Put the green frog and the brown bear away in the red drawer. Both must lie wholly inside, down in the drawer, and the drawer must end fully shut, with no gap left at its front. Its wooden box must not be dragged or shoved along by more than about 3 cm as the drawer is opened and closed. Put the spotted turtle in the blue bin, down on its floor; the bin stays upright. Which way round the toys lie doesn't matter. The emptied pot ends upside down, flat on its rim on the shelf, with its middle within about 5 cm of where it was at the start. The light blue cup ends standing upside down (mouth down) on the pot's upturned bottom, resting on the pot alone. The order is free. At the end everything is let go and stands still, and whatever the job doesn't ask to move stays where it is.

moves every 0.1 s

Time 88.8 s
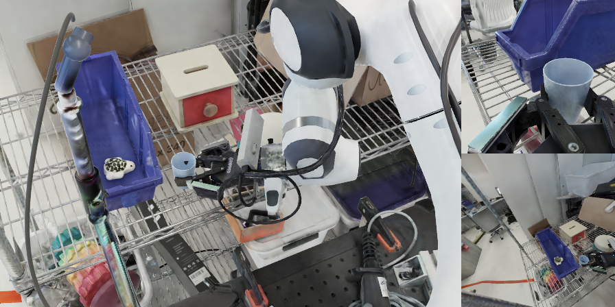C547 R470702434404525513512497599044e534574378

R520439505536490494490
R527448505549485491490
R532461505559483490490
R533470505563481490490
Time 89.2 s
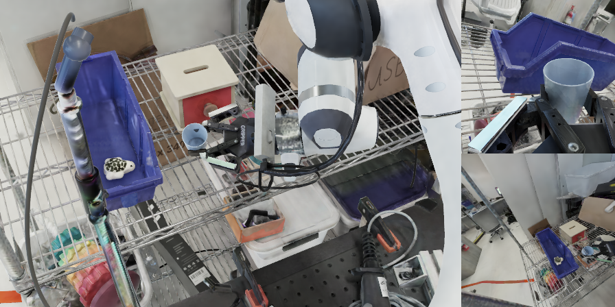C547 R477688441404525514500451587044e537565374

R532478505565481491490
R531483506566481492490e514492501
R530487508567481492490e514497504
R529489511567481493490
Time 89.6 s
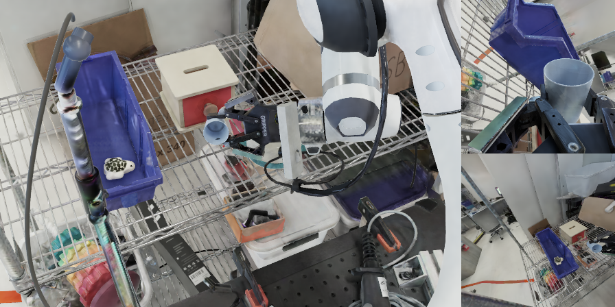C547 R487683445404523515483409537044e540564374

R531492515568482493490
R531496517568482494490
R530503518568483494490
R529507518568484494490
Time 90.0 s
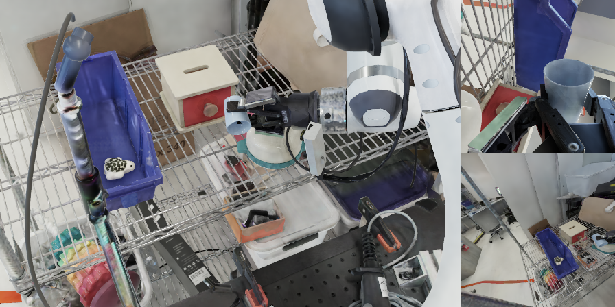C547 R497679451403519516477408469044e543567378

R530511519569485494490
R531512520569485495490
R528512518564487495490e519531521
R524511516560489496490e520530519
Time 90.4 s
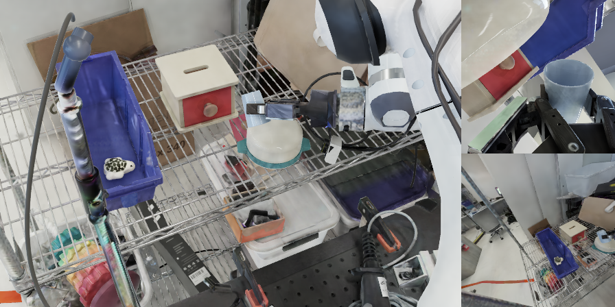C547 R506681458402513516479448417044e547575383

R519510513552491497490
R514508511545492498490
R508506507535493498490
R505505505527494499490
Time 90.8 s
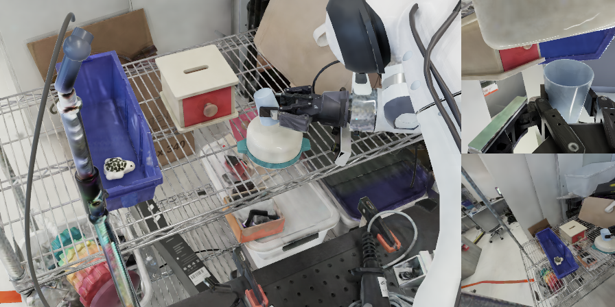C547 R512683461402508516483487402044e550581387

R501503502518495499490
R499502501511496499490
R499502499507497499490
R498501498505497499490
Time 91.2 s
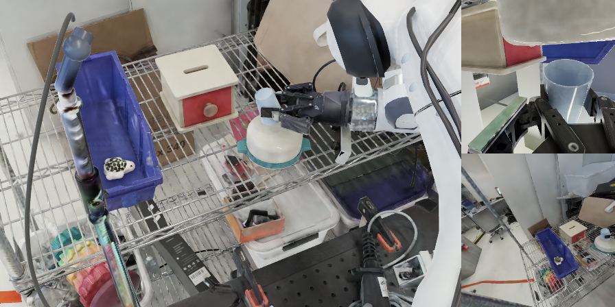C547 R512684462401507515485496401044e551583388

R499500497505498499490
R499500497504498499490
R499500497503498500490
hold
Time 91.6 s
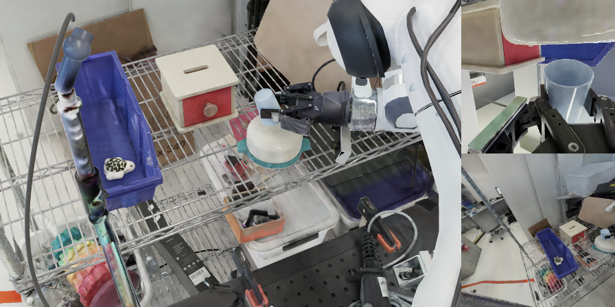C547 R512684462401508514486499401044e551583388

hold
hold
hold
hold
